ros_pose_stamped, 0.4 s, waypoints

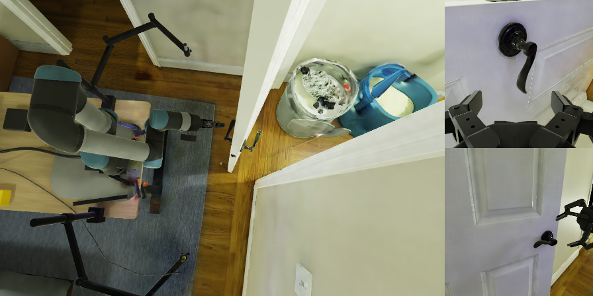R 525 164 204, 80 12 -59, -60 22 -77, 85. Camera 564 -143 1323, -1 18 -98, 100 5 0
pose: {position: {x: 0.5250, y: 0.1643, z: 0.2038}, orientation: {x: -0.578, y: 0.679, z: -0.240, w: 0.383}}
gripper: {position: 0.0849}

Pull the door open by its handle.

pose: {position: {x: 0.5868, y: 0.1850, z: 0.1495}, orientation: {x: -0.569, y: 0.682, z: -0.234, w: 0.395}}
